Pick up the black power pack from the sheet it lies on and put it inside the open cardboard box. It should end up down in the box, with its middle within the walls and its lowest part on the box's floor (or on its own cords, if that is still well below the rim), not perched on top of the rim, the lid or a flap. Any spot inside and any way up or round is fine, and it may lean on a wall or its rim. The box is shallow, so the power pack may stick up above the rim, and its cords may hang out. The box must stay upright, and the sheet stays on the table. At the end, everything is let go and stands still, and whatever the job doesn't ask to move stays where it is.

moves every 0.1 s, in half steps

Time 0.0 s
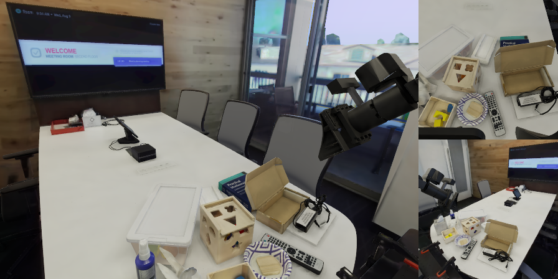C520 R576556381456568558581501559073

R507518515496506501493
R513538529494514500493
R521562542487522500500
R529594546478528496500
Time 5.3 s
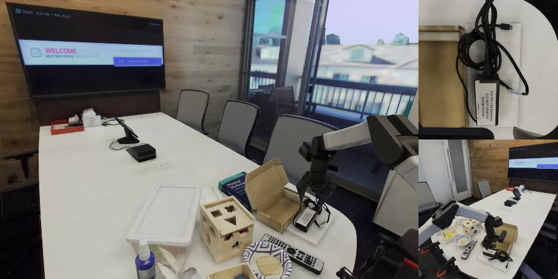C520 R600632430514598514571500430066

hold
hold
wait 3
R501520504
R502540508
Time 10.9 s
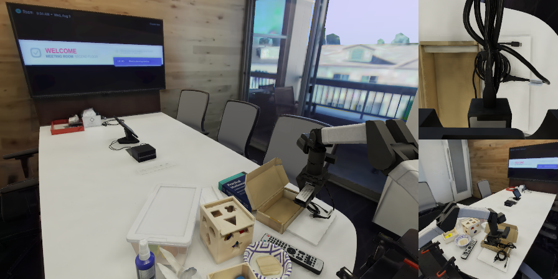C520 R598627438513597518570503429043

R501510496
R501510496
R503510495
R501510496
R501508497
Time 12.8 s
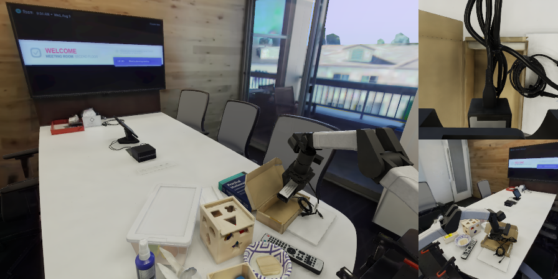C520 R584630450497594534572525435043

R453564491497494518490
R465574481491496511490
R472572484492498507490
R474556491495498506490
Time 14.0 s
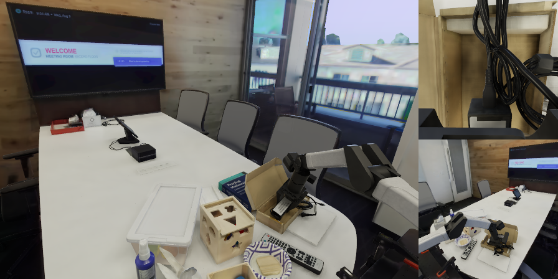C520 R580650449493595531571526435043

R482504501502498506490
R482500501
R481496500
R481496500
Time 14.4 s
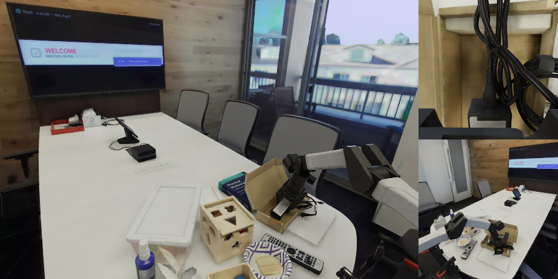C520 R580651449493595531571526435043

R483496499
R483496499
R483496499
R487496500
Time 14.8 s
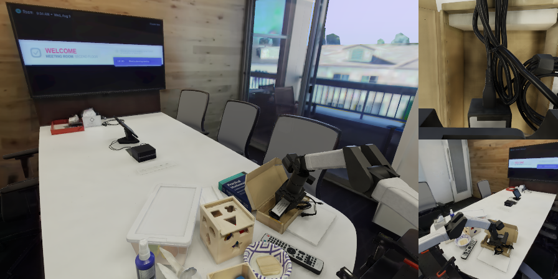C520 R578651448492595531572527436043

R494498500
R499498503
hold
hold
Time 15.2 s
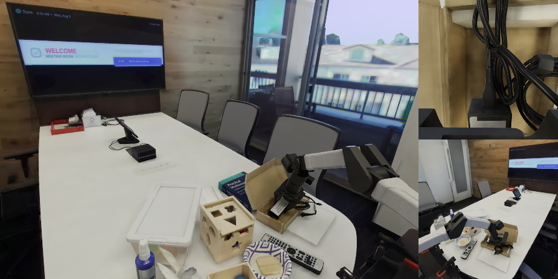C520 R578651449490594531571528436043

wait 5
R503500501500500500522
R503500501500500500522
R503498501500500500521
hold
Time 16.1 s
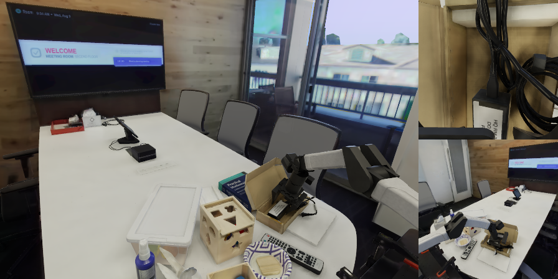C520 R577651449490594531571529436065

hold
hold
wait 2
R497474511504500501500
R494446523509500501500
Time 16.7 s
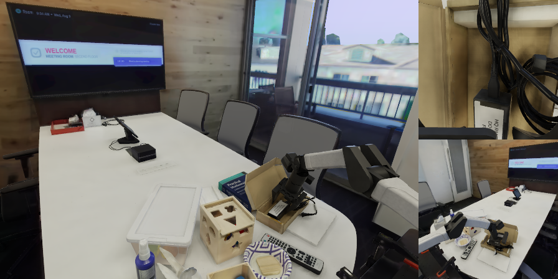C520 R577650449490594532571529436064

R494422523509500501500
R496404520509500501500
R496376516511500503500
R497346518514500504500
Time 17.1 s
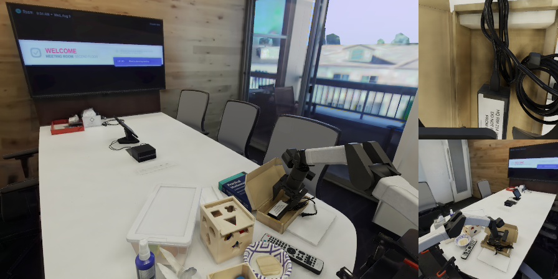C520 R577643448490595530571528436064

R504326499513500502500
R510328478511500503500
R509384476506500500500
R506438486
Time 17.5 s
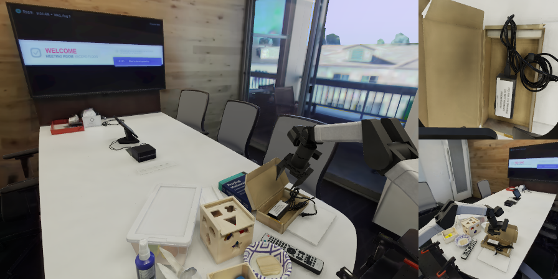C520 R578620448489593536571533438064

R505484488
R507502483
R506500486
R504492492
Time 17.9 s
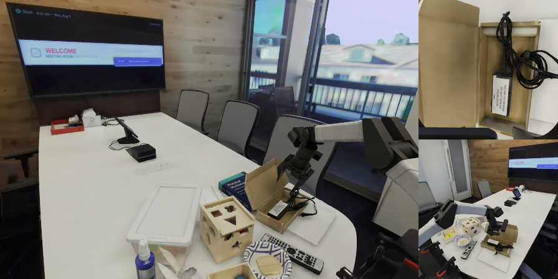C520 R578621446489593534571531437064

R503480501
R501478504
R499480504
R499488504
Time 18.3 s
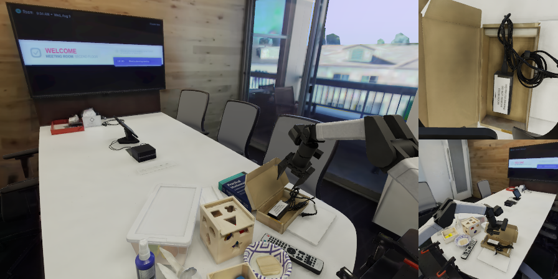C520 R578618446489593535571532437064

hold
hold
hold
hold
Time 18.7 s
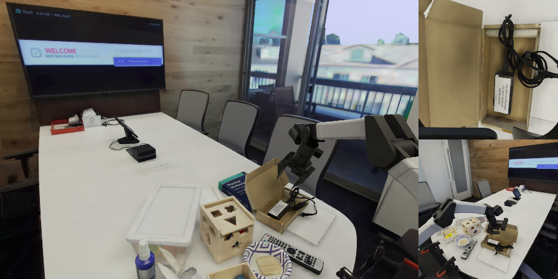C520 R578618446489593536571532437064

hold
hold
hold
hold
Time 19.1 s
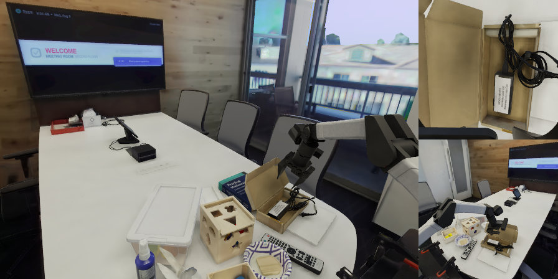C520 R578618446489593536571532437064

hold
hold
hold
hold
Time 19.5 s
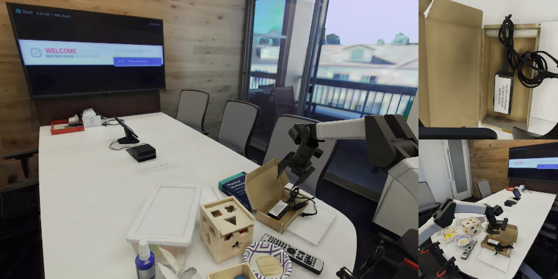C520 R578618446489593536571532437064

done
